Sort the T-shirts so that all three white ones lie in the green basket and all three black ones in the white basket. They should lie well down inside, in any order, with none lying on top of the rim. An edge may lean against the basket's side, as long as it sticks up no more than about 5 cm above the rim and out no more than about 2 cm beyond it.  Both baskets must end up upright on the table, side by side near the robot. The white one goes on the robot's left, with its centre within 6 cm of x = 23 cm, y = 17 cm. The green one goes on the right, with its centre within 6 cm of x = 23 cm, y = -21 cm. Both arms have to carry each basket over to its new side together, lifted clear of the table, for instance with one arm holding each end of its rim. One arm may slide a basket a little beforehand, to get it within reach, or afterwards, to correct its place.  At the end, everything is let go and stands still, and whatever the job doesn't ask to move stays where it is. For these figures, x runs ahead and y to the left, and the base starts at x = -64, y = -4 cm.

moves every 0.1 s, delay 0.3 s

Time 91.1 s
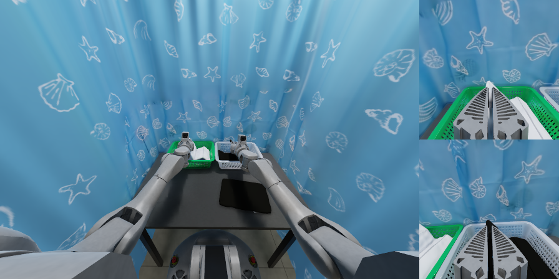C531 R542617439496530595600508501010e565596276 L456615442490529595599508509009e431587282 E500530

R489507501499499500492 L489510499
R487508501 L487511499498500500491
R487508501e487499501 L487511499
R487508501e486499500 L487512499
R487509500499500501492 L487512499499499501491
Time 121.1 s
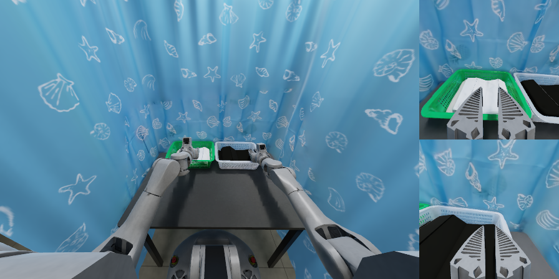C531 R579632439501534594599489503028e573596273 L472616417501543590600493502043e433595267 E500530

R498469494501500501510
R500492496
R502502498
hold
hold
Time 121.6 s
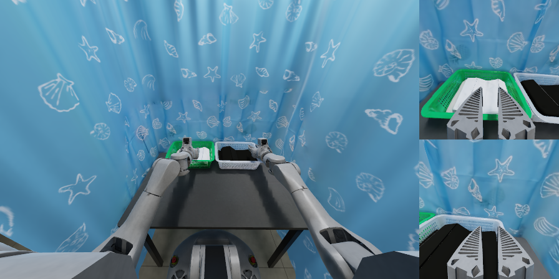C531 R578621437499532595600492503044e575597272 L472616417501543590600493502043e433595267 E500530

R502501499
R512504500495502503506
R520506500490502506506
R519502502490501506500
R511497503495501503500
R509499502496501503506
R509502501495501504506
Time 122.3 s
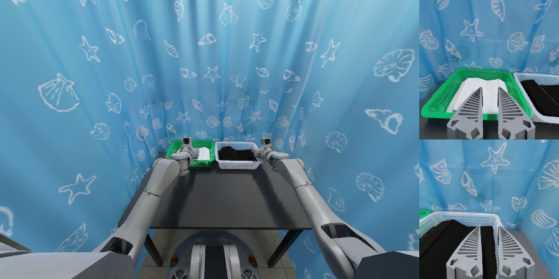C531 R583624436500541591600497502049e576595275 L472616417501543590600493502043e433595267 E500530

R510501502495501503500
R508499502496500502500
R506499502497500502500
R506499502497500502500
R505500501497500502500
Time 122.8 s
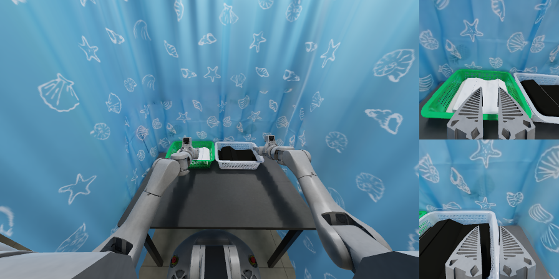C531 R588625436499549587600502500054e578592281 L472616417501543590600493502043e433595267 E500530

R506499501498501502500
R505499501498501502500
R503499502
R501499502
hold
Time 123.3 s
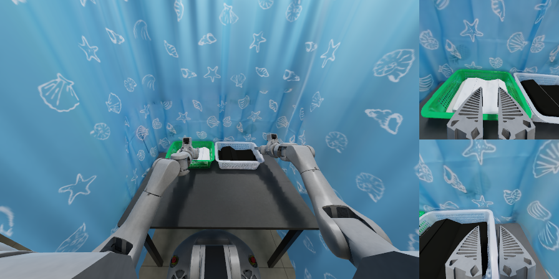C531 R591626436498553585600505499054e579590284 L472616417501543590600493502043e433595267 E500530

R499498501
R499498501
R499498501
hold
hold
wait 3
